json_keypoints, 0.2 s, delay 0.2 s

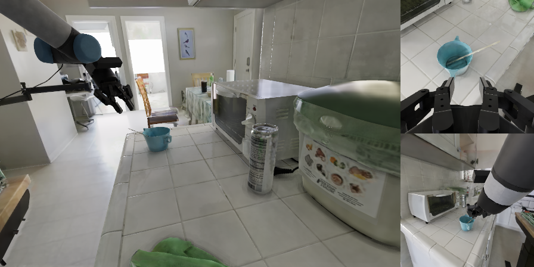R 461 266 145, 32 -60 -73, -88 -48 2, 38. Camera 411 -460 305, 40 84 -37, 90 -44 -4
{"arm": {"points": [422.5, 338.7, 233.2, 486.1, 280.5, 144.9, 435.0, 252.4, 145.8]}}

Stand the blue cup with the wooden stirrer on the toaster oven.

{"arm": {"points": [434.5, 368.8, 205.1, 497.4, 301.6, 123.5, 449.7, 277.5, 124.1]}}
